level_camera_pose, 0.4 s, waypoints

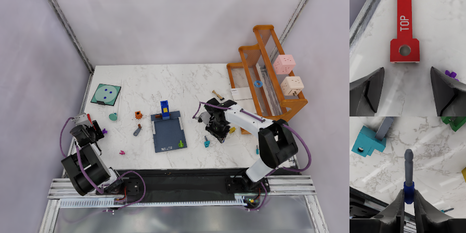R 222 896 382, 0 100 -1, 63 1 78, 11. L -449 920 434, -37 52 77, 90 0 43, 63. Camera 953, -1 87 50, 100 1 0
R556724346500600499563501578011 L388730359463552577590500543063

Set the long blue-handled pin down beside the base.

R534725363498600501581501559000
